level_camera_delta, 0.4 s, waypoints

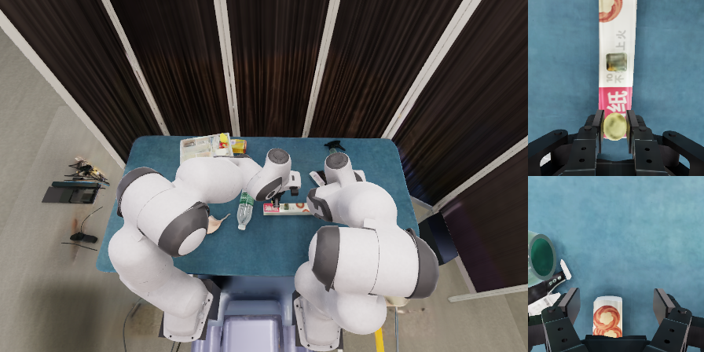R 320 1048 466, 29 96 1, 2 1 -100, 64. L 47 1073 476, 0 100 -3, 2 -3 -100, 19. Camera 1187, 0 87 48, 100 0 0

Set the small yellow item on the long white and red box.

R500500500500500500501 L495500499503501501481
